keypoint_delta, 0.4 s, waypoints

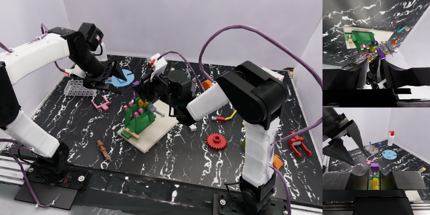R -83 537 681, -76 -3 65, 65 0 76, 23. L -146 523 662, 36 88 31, 26 -41 87, 47. Camera 716, 0 69 72, 100 0 0

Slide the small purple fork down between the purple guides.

R499507501516506517485506482 L500500500499502496501498504
